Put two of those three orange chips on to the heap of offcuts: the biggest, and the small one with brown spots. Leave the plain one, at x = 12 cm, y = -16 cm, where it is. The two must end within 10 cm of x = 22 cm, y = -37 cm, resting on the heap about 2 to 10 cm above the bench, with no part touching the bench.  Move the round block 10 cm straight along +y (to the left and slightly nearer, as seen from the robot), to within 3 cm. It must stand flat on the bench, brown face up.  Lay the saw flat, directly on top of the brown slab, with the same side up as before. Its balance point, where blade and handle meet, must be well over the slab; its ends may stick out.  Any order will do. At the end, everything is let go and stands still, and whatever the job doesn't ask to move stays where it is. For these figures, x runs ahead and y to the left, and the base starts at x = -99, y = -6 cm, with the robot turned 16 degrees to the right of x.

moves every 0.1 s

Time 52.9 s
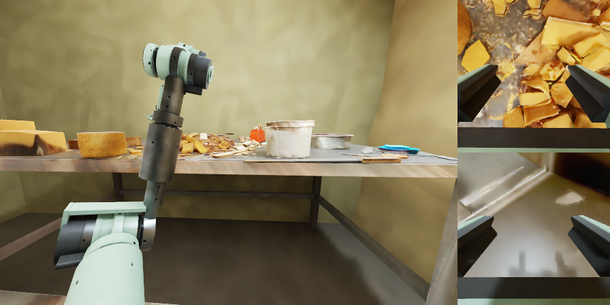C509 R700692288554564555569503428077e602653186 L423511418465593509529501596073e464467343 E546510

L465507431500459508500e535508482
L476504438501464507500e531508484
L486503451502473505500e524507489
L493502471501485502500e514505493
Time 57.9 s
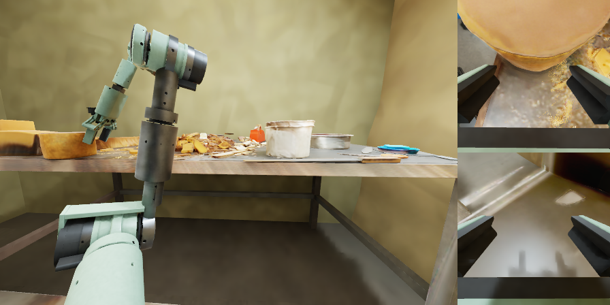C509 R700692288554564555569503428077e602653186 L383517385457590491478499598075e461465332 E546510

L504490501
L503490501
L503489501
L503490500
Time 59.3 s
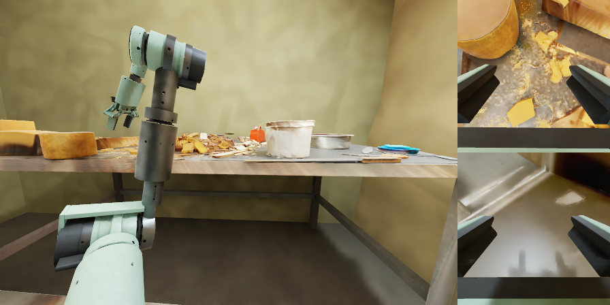C509 R700692288554564555569503428077e602653186 L394504408454587514510489599075e460465333 E546510

L566458587514539506500e501500496
L589447589516544506500e502500496
L609439579518545507500e502500497
L631430565520547507500e503500495
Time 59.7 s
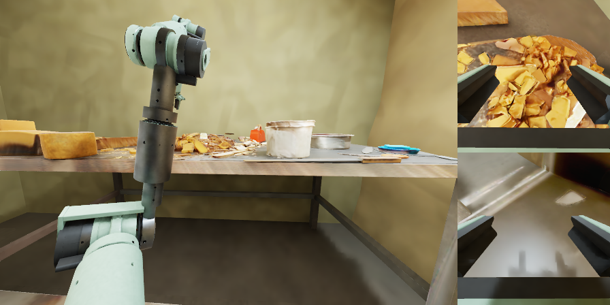C509 R700692288554564555569503428077e602653186 L428484442467576556564474573075e461465332 E546510

L645425543521548507500e504500495
L650422519523546507500e505500494
L650421495523544506500e506500494
L641425473522540504500e506500496
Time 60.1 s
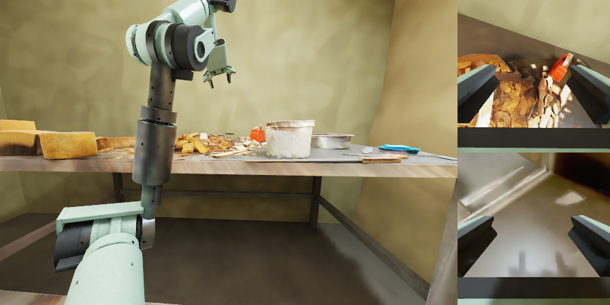C509 R700692289554564555569503428077e602653186 L498448451517548586596472497075e463465330 E546510

L622434458520535502500e506500495
L604441450518530501500e506500494
L581452450515524500500e505500495
L556465459512518499500e503500494
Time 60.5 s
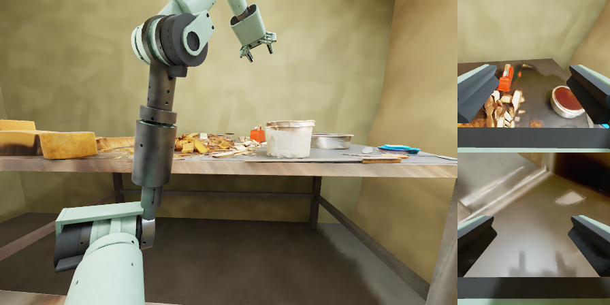C509 R700692289554564555569503428077e602653186 L539425432552527581585480451075e466465329 E546510

L531480475507510499500e501500495
L511492490502503499500e501500501
L502499498
hold
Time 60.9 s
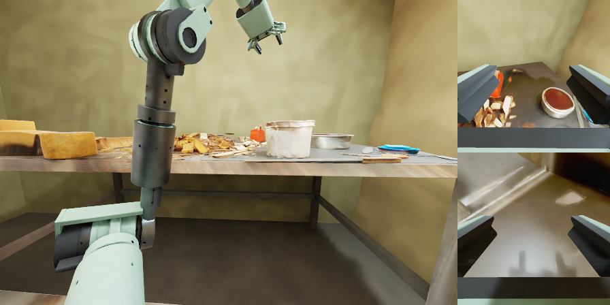C509 R700692289554564555569503428077e602653186 L545421427557523579582482446075e466465328 E546510

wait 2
L511510498499503503500e502500503
L539539488497510510500e505501505
L571576472494520518500e509502506
L591607450491528524500e514503508
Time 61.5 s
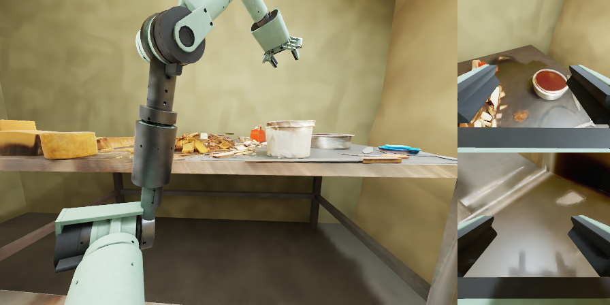C509 R700692289554564555569503428077e602653186 L566443418566539564571493430075e468465329 E546510

L593627426491534527500e517504509
L552577451495521516500e509502504
L541576441495521515500e510503505
L547607408494532521500e514504506
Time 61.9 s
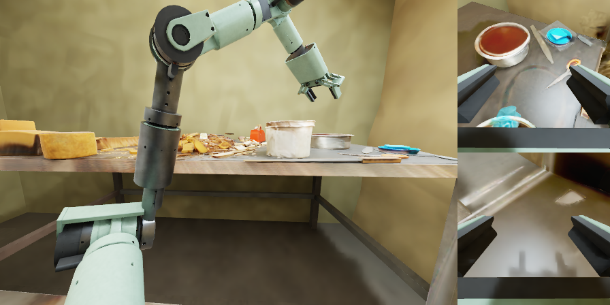C509 R700692288554564555569503428077e602653186 L589478396570561536544502410075e472466332 E546510

L537613395492534522500e517506506
L517583414494528516500e514505505
L505549446497517510500e508503503
L501517480499505504500e503501501
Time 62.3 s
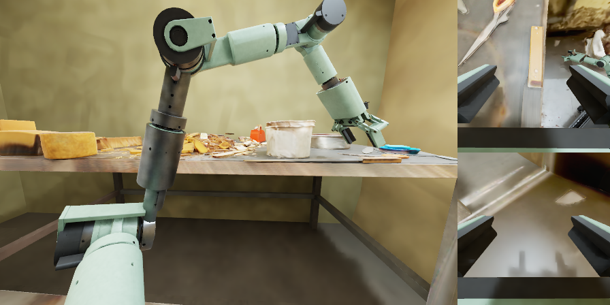C509 R700692288554564555569503428077e602653186 L599516360560580503504500400075e478468334 E546510

L500503497
hold
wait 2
L502505500500501500491
L504510501500502500491
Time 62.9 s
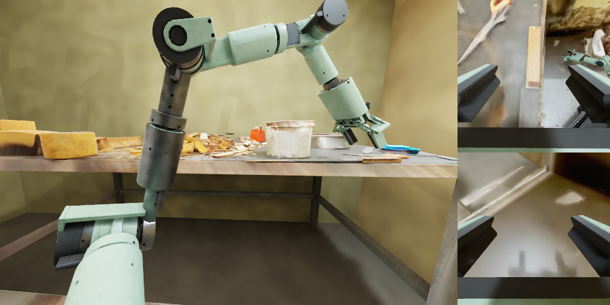C509 R700692288554564555569503428077e602653186 L600516360560580503504500400073e478468334 E546510

L504512501500502500482
L503512501500502499486
L502512501500501499491
L501512500
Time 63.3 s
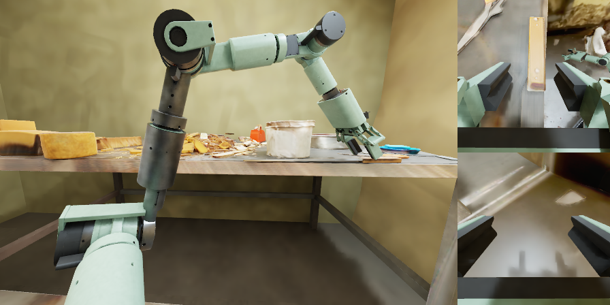C509 R700692288554564555569503428077e602653186 L601523361560580501502501400051e478468335 E546510

L500509499500501500500
L500506500
L500503500499500500491
L500501500500500500491
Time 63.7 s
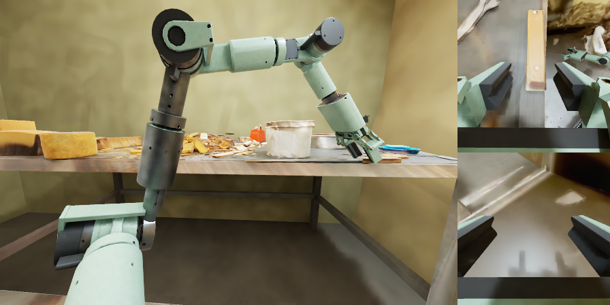C509 R700692288554564555569503428077e602653186 L601525361560580501501500400046e477468336 E546510

L500500500500500500482
L500500500500500500482
L500500500500500500482
L500500500500500500482
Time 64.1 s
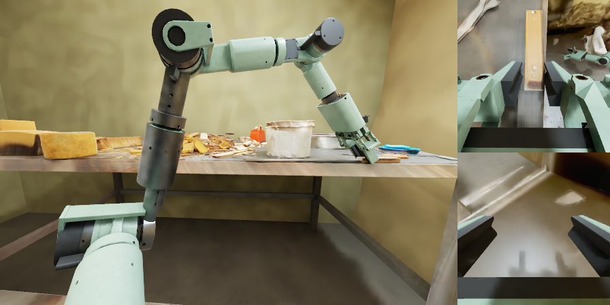C509 R700692288554564555569503428077e602653186 L601525361560580501501500400026e477468336 E546510

L500500500500500500483
L500500500500500500491
L500500500500500500491
L500495499500500500491
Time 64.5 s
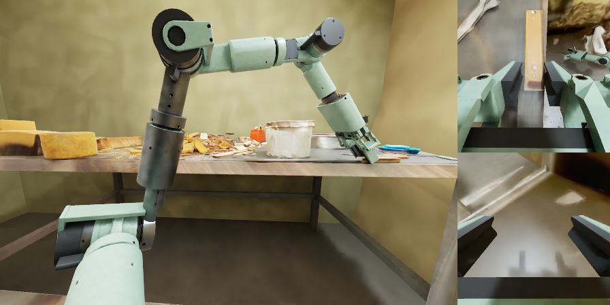C509 R700692288554564555569503428077e602653186 L601525361560580501501500400026e477468336 E546510

L500489498
L500491494
L500494491
L500495488
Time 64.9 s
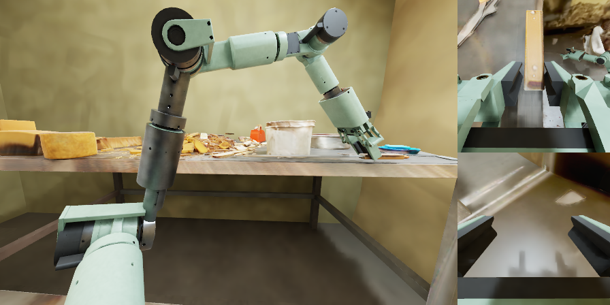C509 R700692288554564555569503428077e602653186 L601522358560580501501500400026e478468334 E546510

L500497488
L500499487
L500499487500498500490
L500499487500495500490
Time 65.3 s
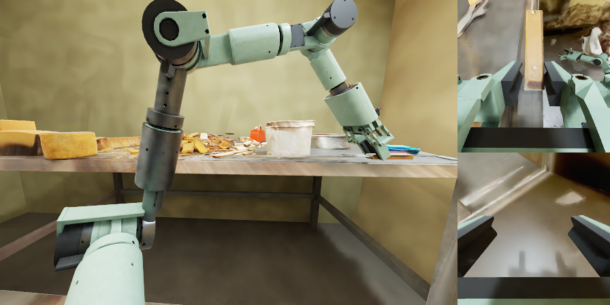C509 R700692288554564555569503428077e602653186 L601521353560580501502500400026e477468331 E546510

L500499488500494500490
L500498488500493500490
L500499488500493500490
L500499488501494500490
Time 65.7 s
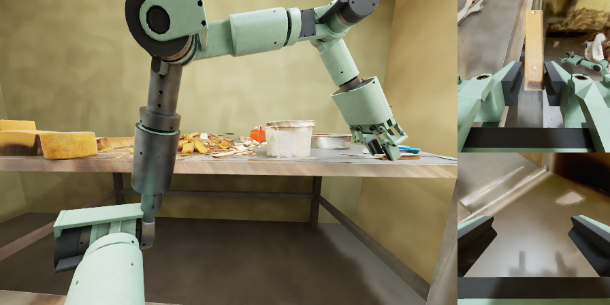C509 R700692288554564555569503428077e602653186 L601520347559580508513500401026e477468321 E546510

L500498488501494500490
L500498487500493500490e499500487
L500498488500493500490e498500491
L500498493501497500490
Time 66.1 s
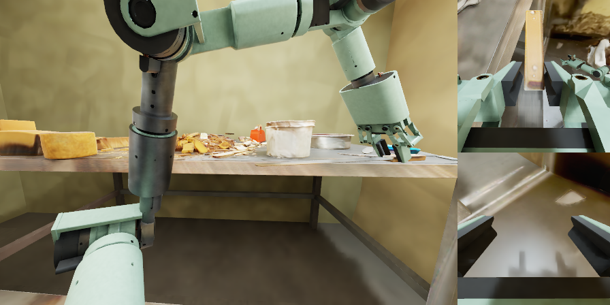C509 R700692288554564555569503428077e602653186 L601520342558580513522499403026e478468315 E546510

L500499494501497500490
L500499492500495500490
L500498492500496500490
L500498493500497500490e499499500
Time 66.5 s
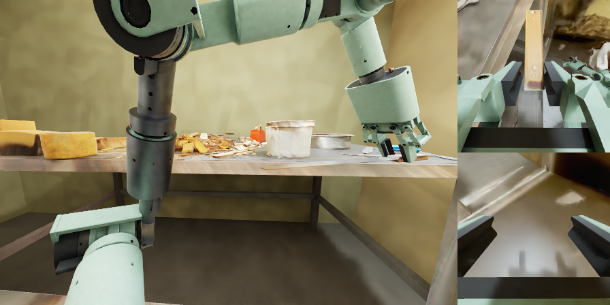C509 R700692288554564555569503428077e602653186 L601520339557580517528500404026e478469311 E546510

L500498493500496500490e498499502
L500498493500497500490
L500499495500497500490
L500499495
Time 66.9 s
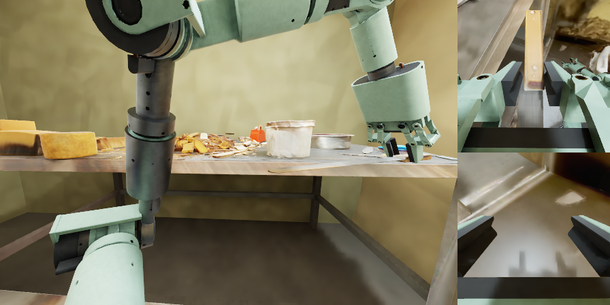C509 R700692288554564555569503428077e602653186 L601519337556580519533500406026e479469311 E546510

L500499495500498500490e499499502
L500499496500497500490e499498505
L500499497
L500499496500498500490
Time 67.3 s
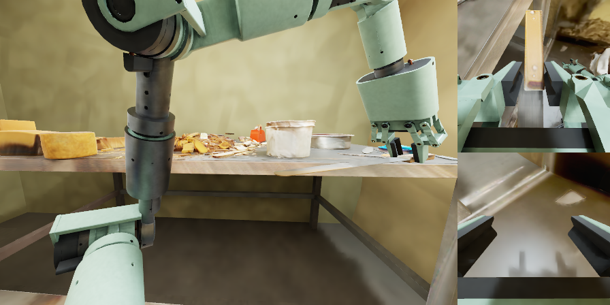C509 R700692288554564555569503428077e602653186 L601519335555580521536500407026e479469311 E546510

L500499496
Le499498506
L500499498500498500490e499498508
L500499498
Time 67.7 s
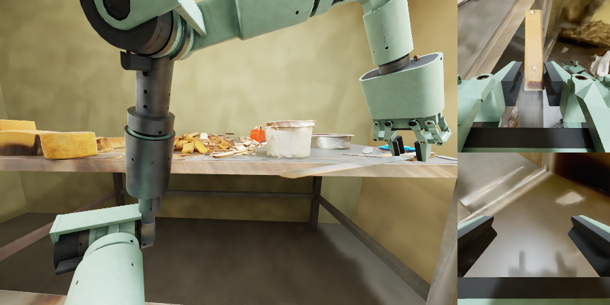C509 R700692288554564555569503428077e602653186 L601518334555580523538500408026e479469312 E546510

L500499497501499500490
L500499497500498500490
L500499496500498500490e500499504
L500500497500498500490e500499507
